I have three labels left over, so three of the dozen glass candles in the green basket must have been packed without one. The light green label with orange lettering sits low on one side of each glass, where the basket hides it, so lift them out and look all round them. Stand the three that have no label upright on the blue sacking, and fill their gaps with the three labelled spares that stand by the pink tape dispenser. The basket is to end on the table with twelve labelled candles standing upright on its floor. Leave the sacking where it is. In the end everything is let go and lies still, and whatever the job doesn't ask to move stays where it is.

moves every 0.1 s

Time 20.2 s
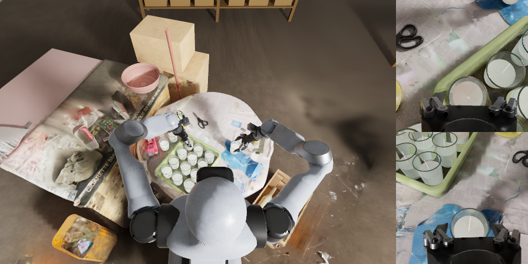C555 R558794429445583508516501599082e623688348 L484797434533594511532500405081e423671365

L501502498
L501502498
L501501498
hold
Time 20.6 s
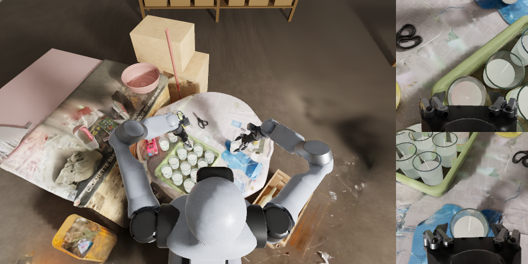C555 R558795429445583508516501599082e623688348 L484798434533594511531500405082e423671365

hold
hold
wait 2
R500494500 L499496500
R500488500 L499491500
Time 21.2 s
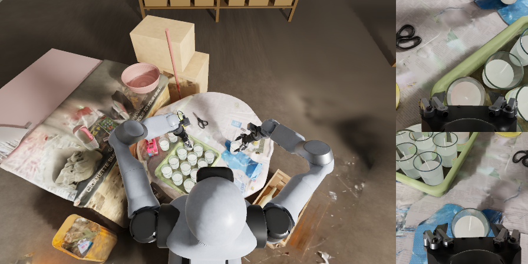C555 R559793429445583508516501599082e623687347 L484797433533594511531500405082e423670364

R499475500 L499478501
R497465500 L500469501
R484465495500495498500 L494464505
R471470489500491496500 L487465507
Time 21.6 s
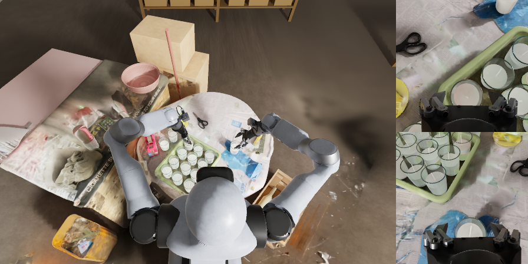C555 R556781428447585506513501599082e624681347 L483785434533594510531499405082e421665362

R453485481500486494500 L469479517
R444498476500484491500 L456494525
R440504473500483490500 L447504529
R441502474501482491500 L447506529
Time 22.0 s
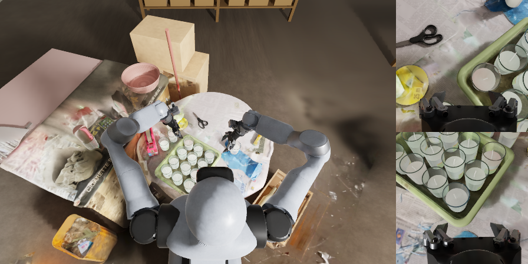C555 R536779420456590497494500600082e616676353 L470781441534594510530499405082e419665361

R451502478500485492500 L454506525
R459503482500488493500 L461505521
R475502489500492496500 L475504514
R484501492500494497500 L483503509
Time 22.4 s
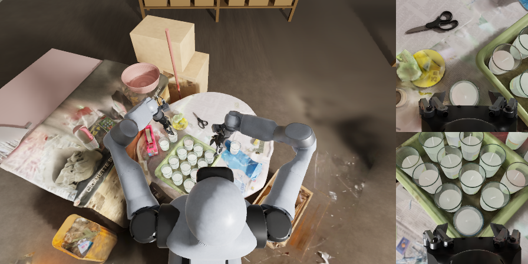C555 R519780412466594490476502597082e603673361 L455783449533594511531500405082e419671363

R494501498500498498500 L493501504
R496500499 L496501501
hold
hold
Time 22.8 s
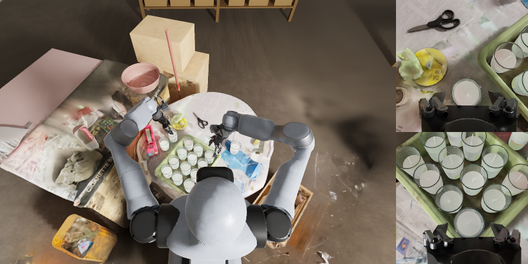C555 R517781411468594490475502597082e602673362 L454783450533594511532500405082e419672363

hold
R498504500 L500506500
R496509500 L502511501500501501500
R494517499 L503520501
R494522498 L503524502
